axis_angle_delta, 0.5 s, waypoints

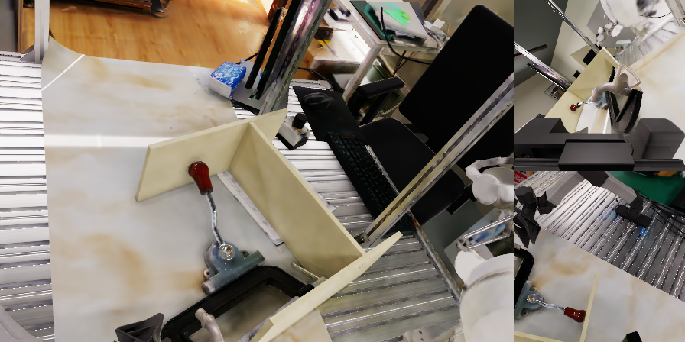R 498 -261 74, 87 48 -6, 29 -61 -74, 44. Camera 325 -509 765, 45 57 -68, 89 -30 34

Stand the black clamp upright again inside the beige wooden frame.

position: 0.4 -4.3 -1.2; rotation: 0.48 0.13 -0.87 5.5; gripper: 4.4
